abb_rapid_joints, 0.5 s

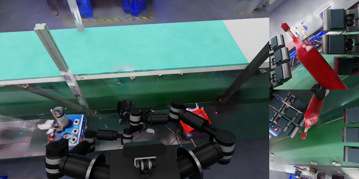R joints -31 102 12 -65 3 79 5, 409 13 167, 8 -88 -47, -100 -9 0, 55, tips -112 -61 134, -118 -123 136, -93 -142 136, -69 -160 128. L joints 48 89 -3 -79 -5 53 45, 418 -42 119, 88 48 -1, 48 -88 1, 10, tips -112 70 128, -102 103 124, -64 103 115, -41 120 109. Camera -154 39 1380, 55 -3 -84, -8 -100 -1
T_ROB_R: MoveAbsJ [-31.3,102.0,12.2,-65.4,3.2,79.0,5.2], vmax, fine, tool0;
T_ROB_R: g_MoveTo 55.0;
T_ROB_R: Set_thumb [-112.1,-60.9,133.7];
T_ROB_R: Set_index [-117.8,-123.0,136.2];
T_ROB_R: Set_middle [-93.3,-142.1,135.5];
T_ROB_R: Set_ring [-68.8,-159.9,128.0];
T_ROB_L: MoveAbsJ [48.3,88.7,-3.2,-79.5,-5.0,53.4,45.1], vmax, fine, tool0;
T_ROB_L: g_MoveTo 10.3;
T_ROB_L: Set_thumb [-112.5,69.5,127.6];
T_ROB_L: Set_index [-101.5,103.1,123.8];
T_ROB_L: Set_middle [-64.0,102.7,114.9];
T_ROB_L: Set_ring [-41.4,120.3,109.3];

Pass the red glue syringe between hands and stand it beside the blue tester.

T_ROB_R: MoveAbsJ [-32.4,102.2,13.4,-65.5,1.4,78.8,4.2], vmax, fine, tool0;
T_ROB_R: g_MoveTo 54.0;
T_ROB_R: Set_thumb [-112.0,-60.9,133.7];
T_ROB_R: Set_index [-117.3,-122.4,136.2];
T_ROB_R: Set_middle [-93.0,-141.7,135.5];
T_ROB_R: Set_ring [-68.4,-159.4,127.9];
T_ROB_L: g_MoveTo 9.2;
T_ROB_L: Set_thumb [-112.1,68.9,128.1];
T_ROB_L: Set_index [-101.6,103.1,123.8];
T_ROB_L: Set_middle [-64.3,103.0,114.9];
T_ROB_L: Set_ring [-41.8,120.9,109.6];
